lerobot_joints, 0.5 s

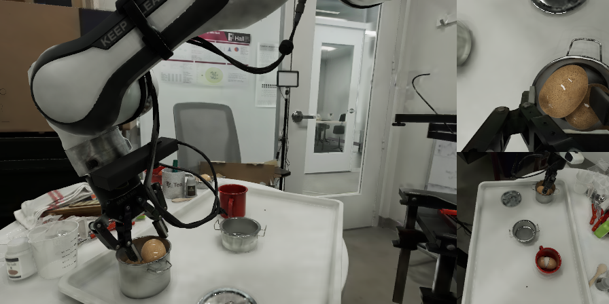R joints 21 72 -10 -55 3 105 27, 647 154 76, -34 -21 -92, 14 95 -27, 60. Camera 350 485 331, 39 -90 -18, -92 -40 1
{"j1.pos": 21.3, "j2.pos": 72.3, "j3.pos": -10.4, "j4.pos": -55.1, "j5.pos": 2.6, "j6.pos": 104.6, "j7.pos": 26.6, "grip.pos": 68}

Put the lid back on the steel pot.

{"j1.pos": 22.3, "j2.pos": 64.6, "j3.pos": -10.6, "j4.pos": -64.9, "j5.pos": 2.7, "j6.pos": 107.9, "j7.pos": 27.6, "grip.pos": 73}
